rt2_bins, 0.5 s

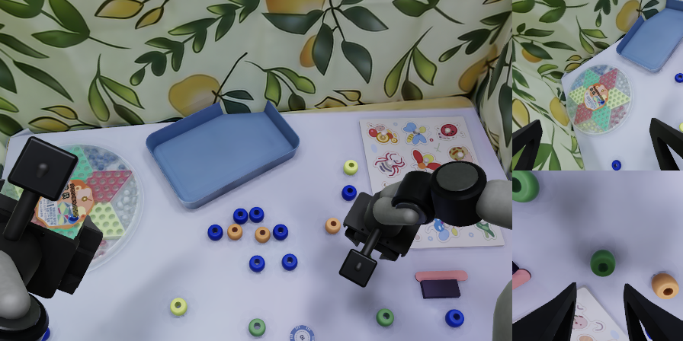R 314 -184 64, -2 0 -100, 63 78 -1, 39. L 282 239 368, 80 -2 -59, -34 -83 -43, 89. Camera 12 48 827, 53 -7 -85, -13 -99 0

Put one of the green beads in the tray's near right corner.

0 128 128 120 128 124 125 141 128 128 128 128 128 128 2
